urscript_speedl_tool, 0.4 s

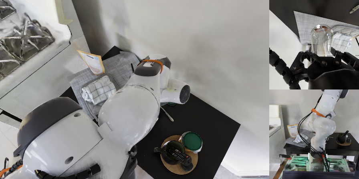R 4 777 462, -51 64 57, -75 -1 -66, 77. Camera 912, 0 89 46, 100 1 0

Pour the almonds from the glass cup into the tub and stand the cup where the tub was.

speedl(in_tool([0.083, 0.034, -0.081, 0.02, 0.46, 0.03]), a=5)
rq_move(141)
